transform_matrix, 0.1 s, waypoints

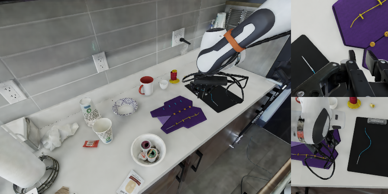R 525 -38 110, -2 -3 -100, 69 72 -3, 22. Camera 159 500 631, 67 -35 -65, -51 -86 -6
matrix: -0.722 0.691 -0.023 0.525 0.692 0.722 -0.025 -0.038 -0.001 -0.035 -0.999 0.110; gripper: 0.022

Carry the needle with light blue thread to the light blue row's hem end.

matrix: -0.882 0.470 -0.007 0.525 0.471 0.882 -0.001 -0.110 0.006 -0.004 -1.000 0.115
